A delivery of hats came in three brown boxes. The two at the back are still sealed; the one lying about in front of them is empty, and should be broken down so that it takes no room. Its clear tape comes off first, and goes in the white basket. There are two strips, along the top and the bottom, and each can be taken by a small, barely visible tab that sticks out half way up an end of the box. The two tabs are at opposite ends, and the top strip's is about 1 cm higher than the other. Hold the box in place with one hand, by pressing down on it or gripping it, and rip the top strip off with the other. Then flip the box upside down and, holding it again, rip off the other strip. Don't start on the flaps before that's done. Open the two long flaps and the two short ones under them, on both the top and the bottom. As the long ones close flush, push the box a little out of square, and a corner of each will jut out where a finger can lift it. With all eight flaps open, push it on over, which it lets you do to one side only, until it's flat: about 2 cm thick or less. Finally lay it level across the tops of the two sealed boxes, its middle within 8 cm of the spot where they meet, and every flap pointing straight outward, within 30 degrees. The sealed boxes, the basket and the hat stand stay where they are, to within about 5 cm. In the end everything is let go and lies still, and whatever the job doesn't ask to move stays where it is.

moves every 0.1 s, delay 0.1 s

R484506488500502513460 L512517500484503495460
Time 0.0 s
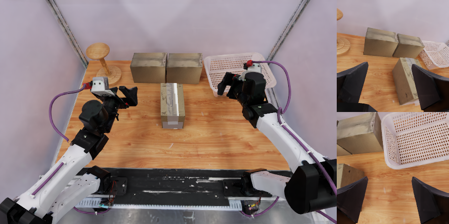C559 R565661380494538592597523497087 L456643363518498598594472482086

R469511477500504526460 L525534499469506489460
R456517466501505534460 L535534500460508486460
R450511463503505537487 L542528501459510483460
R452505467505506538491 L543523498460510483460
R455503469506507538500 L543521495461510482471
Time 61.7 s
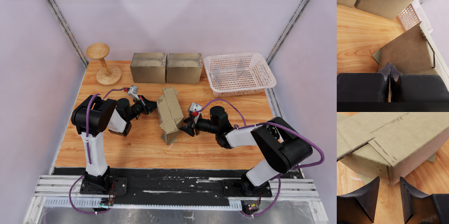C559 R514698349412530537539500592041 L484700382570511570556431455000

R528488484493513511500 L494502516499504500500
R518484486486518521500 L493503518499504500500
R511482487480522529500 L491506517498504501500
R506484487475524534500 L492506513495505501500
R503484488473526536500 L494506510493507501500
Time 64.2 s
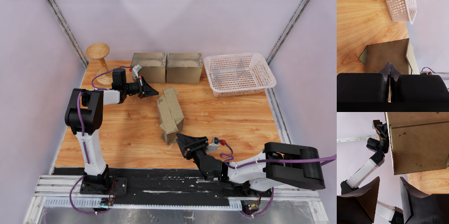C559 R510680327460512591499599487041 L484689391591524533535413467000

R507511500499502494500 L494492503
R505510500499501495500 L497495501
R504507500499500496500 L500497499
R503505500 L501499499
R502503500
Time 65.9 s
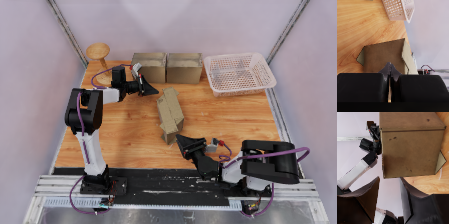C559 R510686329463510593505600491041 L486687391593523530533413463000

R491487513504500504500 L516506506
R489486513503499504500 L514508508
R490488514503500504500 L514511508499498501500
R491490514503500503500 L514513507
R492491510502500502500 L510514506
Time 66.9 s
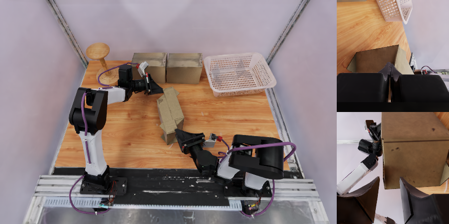C559 R508685335465508593503600493041 L493686392593522529533414462000

R495491502502500502500 L502512504
R497493502 L502507503
R499495501 L501501502
R500496501 L501498501
R501497500 L500497501
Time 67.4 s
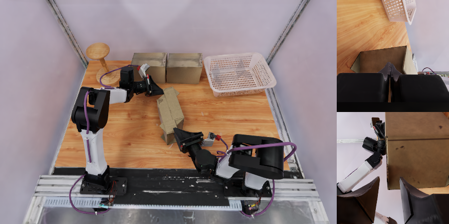C559 R507683335464506593502600494041 L493689393592524530534413464000

R501498500
hold
hold
hold
hold
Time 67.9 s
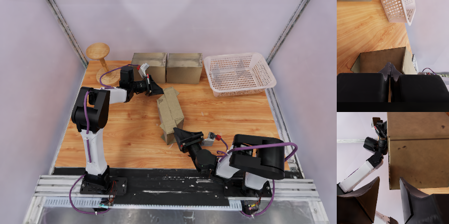C559 R507682335464505593501600495041 L493689393592523530534413464000

hold
R500501500500500500460
R500501500500500500460 L500498499
R500501500500500500473 L500497498
R500502500 L500495498499500500500
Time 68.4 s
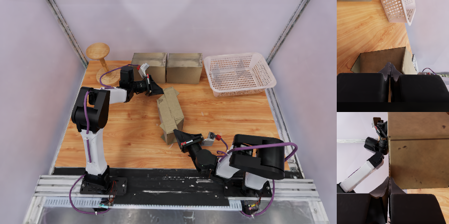C559 R507682335464505593500600495002 L493689393592523530534413464000

R500502500 L499492498
R500502500 L499489498498500500500
R500502500 L499483498
R500502500 L499478498
R500502500 L500473498
R501502500 L500469498
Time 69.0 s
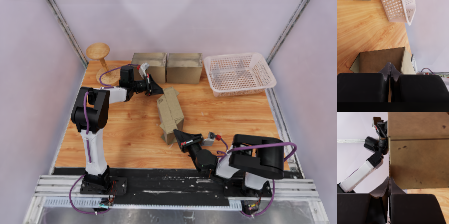C559 R507682335464504593500600495002 L493687393592524530534413466000

R501502500 L504470498
R501502500 L507472497500499499500
R500502500 L511475496
R500502500 L514476495
R500502500 L518477495
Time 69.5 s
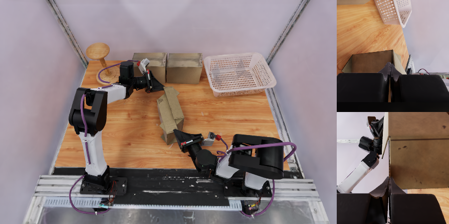C559 R507682335464504593500600495002 L495681393592524530534412466000

R501502500 L519477497
R501502500 L521479499
R501502500 L521481501
R500502499 L519483503502499500500
R500502499 L518487503
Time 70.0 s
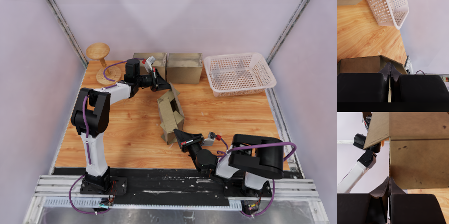C559 R507682336465504594500600496002 L503677392593524530534413465000

R500506499500499495498 L512491501
R500510499500499491498 L506497500500500500500
R501508499504499478498 L497502505
R502506499508498464498 L491502512498500501500
R501500499512499453498 L487502519
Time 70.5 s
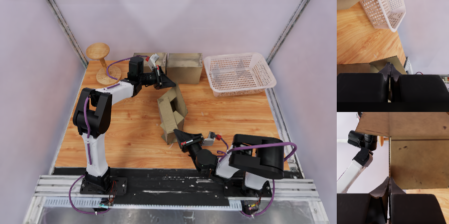C559 R507682335465504593508600498002 L506674393593522530533413463000

R500496499515499445498 L484506521
R497494499516499442498 L481510521497501501500
R497493499517500440498 L480512519497501501500
R496493498516500440498 L486510513498500501500
R496492497516500441498 L491508508499500501500
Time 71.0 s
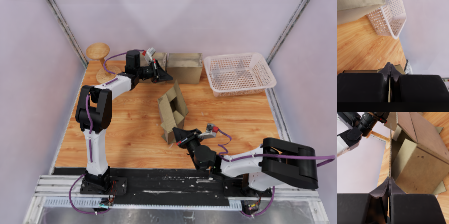C559 R505675335465506594558579516002 L501673403592522532534413464000

R495492497516500442498 L498507507500495502500
R495492497517500442498 L502507510500490502500
R494493497517501443498 L505508513500486503500
R492494496517501443498 L507509514501483503500
R491495496518501444498 L510509509500484503500
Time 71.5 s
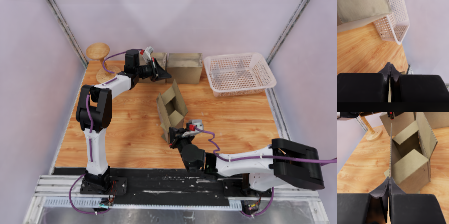C559 R499672333467508594591528529002 L502674406588524540539414467000

R492496496518501445498 L511506507501485503500
R492498496518501445498 L506500504501489502500
R492500495518502446498 L501496502502494501500
R492502495518502446498 L497493500502496500500
R493504495518502447498 L496492500503497500500
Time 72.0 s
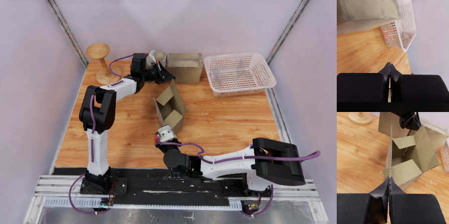C559 R492672331469508595588465531002 L506678407583528548545415472000

R494505495517502453498 L496492499503498500500
R495507496515503459498 L496491499503498499500
R497507497511503470498 L497491499503498499500
R498506498507503480498 L497491499503498499500
R501504498504503489498 L497491499
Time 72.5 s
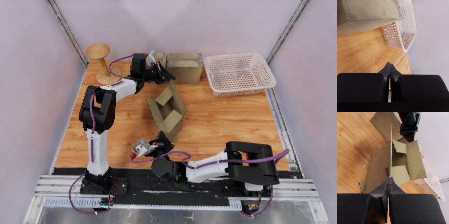C559 R488676330471506596562425523002 L505679407583528549545415473000

R503502499502503494498 L498490500
R503501499501503497498 L499494501
R503501499501503499498
R503501499501503499498 L499503500
R503501499501503499498 L499505500
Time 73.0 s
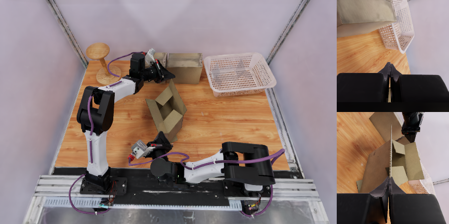C559 R488676330471505596558421522002 L505675407582525551544416470000

R503500499500503500498 L500505500
R503500499 L500504499
R503500498 L500504499
R501500498 L500504500
R500500499 L500504500
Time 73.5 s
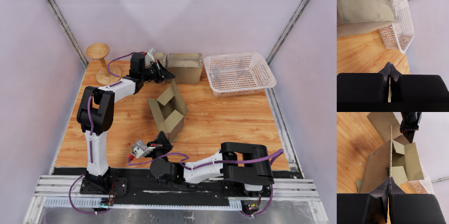C559 R489676330474505596558421520002 L505675407582525551544416470000

R500500499 L500503500
L500503500
L500503500
L500503500
L500503500
L500503500
L500503500
L500503500
L500503500
L500503499
L501503499
L500503500
L500502500
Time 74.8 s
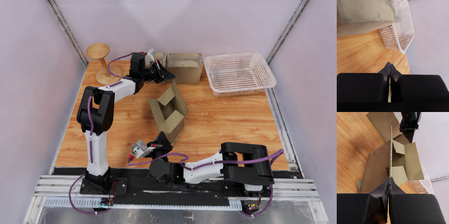C559 R489676330474505596558421520002 L505675407582526550544416470000

L500502500
L503501494500499500500
L506500488500498500500
L509500483
L514493479502498499500
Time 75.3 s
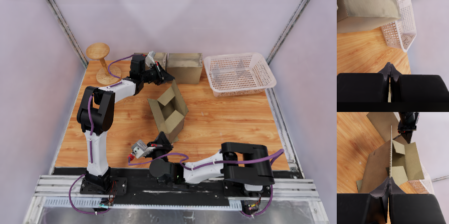C559 R489676330474505596559422520002 L505682404581530550547415476000

L518479480506499498500
L519470482509499497500
L518469480509500496500
L518470478508500496500
L516472476507500496500
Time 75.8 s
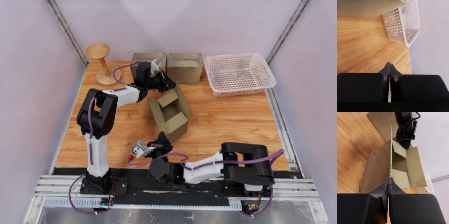C559 R489676330474505596559422520002 L510683396580532550548415477000

L515473475507500496500
L512474479507501496500
L511476482506502497500
L506476495504502497500
L502478503502502498500
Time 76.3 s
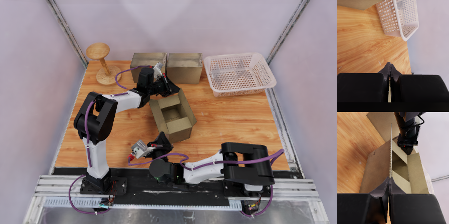C559 R489676329474505596559421520002 L513682390580531551548416476000

L500464507
L499450510
L496438496504502498500
L489433480505501498500
L482446460507502502500
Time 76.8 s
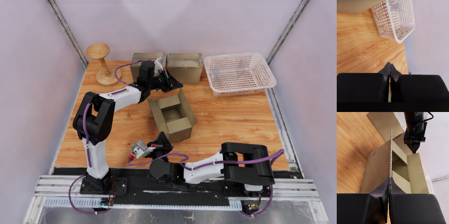C559 R489676329474505596558421520002 L513672391581532550548415477000

L479461448510504505500
L481489449517511519500
L483510457523516531500
L490516468528520539500
L492517472531521542500
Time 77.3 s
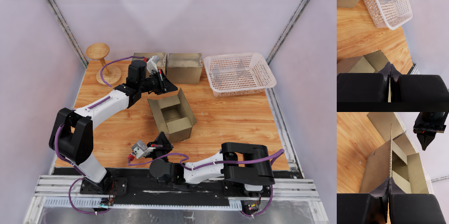C559 R489676329474505596558421520002 L507665375580539546558431457000

L493509478534522542500
L492501482536522540500
L491497484537521540500
L490497485537521540500
L491496485536520539500
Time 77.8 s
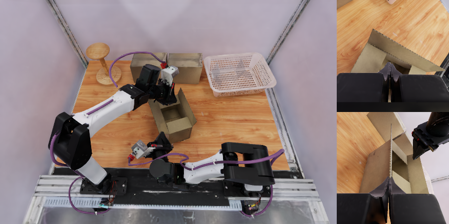C559 R489676329474505596558421520002 L507672366568560542563482424000

L492495486535520538500
L493493488532518534500
L495491490529516529500
L497489492522512520500
L498488494516508513500
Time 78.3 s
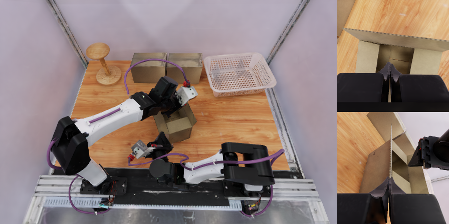C559 R489676329474505596558421520002 L508675358553571546539528412000

L496488497510504507500
L495488500507502503500
L496489500505501501500
L497488500505500500500
L497489500504500500500
